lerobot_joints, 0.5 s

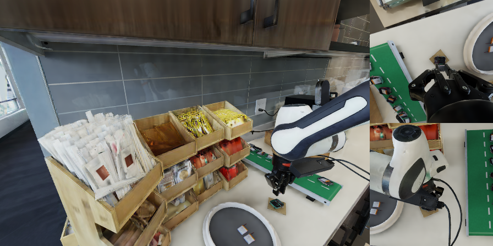R joints -38 -21 31 -157 16 137 -4, 376 -56 72, -2 0 -100, 29 96 0, 26. Camera 167 491 528, 81 -49 -32, -53 -85 -4
{"j1.pos": -37.8, "j2.pos": -21.2, "j3.pos": 31.2, "j4.pos": -156.6, "j5.pos": 16.0, "j6.pos": 137.5, "j7.pos": -4.3, "grip.pos": 30}

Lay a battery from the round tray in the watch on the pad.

{"j1.pos": -37.6, "j2.pos": -19.9, "j3.pos": 31.5, "j4.pos": -156.6, "j5.pos": 15.7, "j6.pos": 139.8, "j7.pos": -5.9, "grip.pos": 0}
